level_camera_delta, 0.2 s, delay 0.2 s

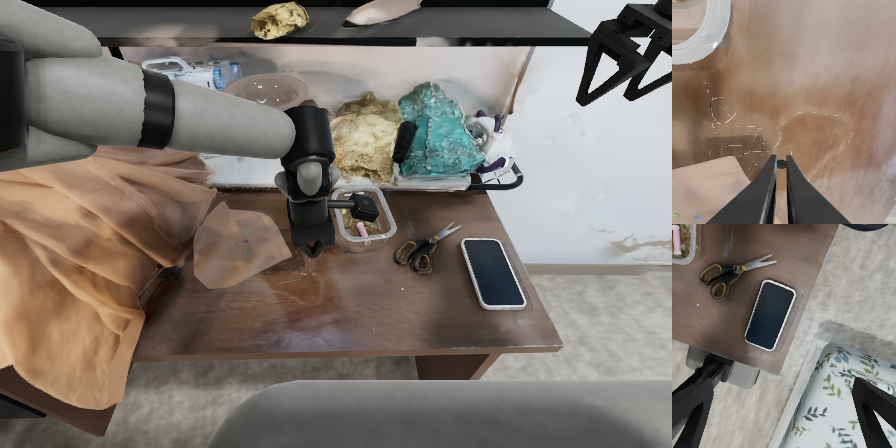R 354 188 416, -15 98 13, 93 9 35, 89. L -38 459 375, 1 100 0, 19 -1 -98, 6. Base. Camera 527, 0 72 69, 100 -1 0

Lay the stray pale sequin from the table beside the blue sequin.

R500500500500500500500 L452504535500500500497
